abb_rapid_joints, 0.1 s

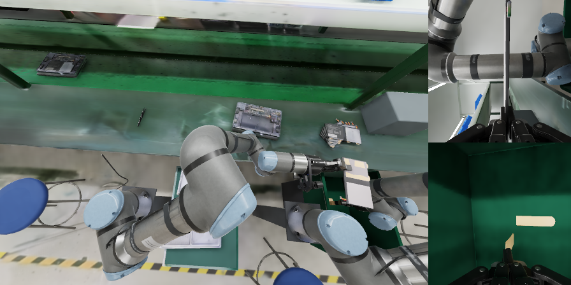R joints -148 -143 -130 -9 97 -59, 106 -747 -244, 0 24 -97, 0 -97 -24, 1. L joints -147 -146 -86 51 57 90, 212 -458 203, 0 -100 -1, 0 1 -100, 6. Camera 59 36 752, 35 2 -93, 9 -100 1
T_ROB_R: MoveAbsJ [-148.3,-142.8,-130.0,-9.1,97.1,-59.3], vmax, fine, tool0;
T_ROB_R: g_MoveTo 1.2;
T_ROB_L: MoveAbsJ [-147.1,-145.6,-85.6,50.9,57.5,90.0], vmax, fine, tool0;
T_ROB_L: g_MoveTo 5.5;

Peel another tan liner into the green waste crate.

T_ROB_R: MoveAbsJ [-148.1,-150.2,-127.9,-2.3,96.5,-59.0], vmax, fine, tool0;
T_ROB_R: g_MoveTo 0.0;
T_ROB_L: g_MoveTo 0.0;
